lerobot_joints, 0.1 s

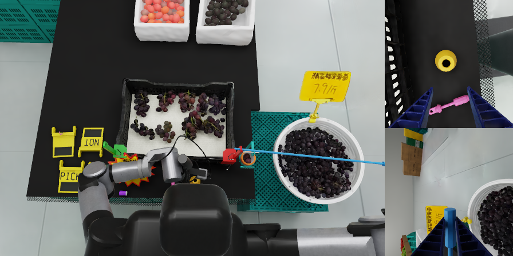R joints -10 -117 84 -72 -83 -45 42, 265 -779 339, 75 -42 -51, -56 1 -83, 17. L joints -50 32 -64 -109 55 80 107, 239 -4 89, -8 -26 -96, -99 12 5, 56. Camera 79 -8 1394, 29 -1 -96, 1 -100 2
{"right_j1.pos": -10.0, "right_j2.pos": -116.5, "right_j3.pos": 83.6, "right_j4.pos": -72.4, "right_j5.pos": -82.7, "right_j6.pos": -44.7, "right_j7.pos": 42.0, "right_grip.pos": 16, "left_j1.pos": -49.8, "left_j2.pos": 32.3, "left_j3.pos": -63.7, "left_j4.pos": -108.7, "left_j5.pos": 54.8, "left_j6.pos": 80.3, "left_j7.pos": 106.6, "left_grip.pos": 54}

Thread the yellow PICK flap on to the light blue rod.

{"right_j1.pos": -11.3, "right_j2.pos": -118.4, "right_j3.pos": 81.9, "right_j4.pos": -77.7, "right_j5.pos": -83.0, "right_j6.pos": -41.8, "right_j7.pos": 39.1, "right_grip.pos": 0, "left_j1.pos": -43.9, "left_j2.pos": 38.5, "left_j3.pos": -59.9, "left_j4.pos": -115.0, "left_j5.pos": 54.9, "left_j6.pos": 81.1, "left_j7.pos": 95.4, "left_grip.pos": 54}
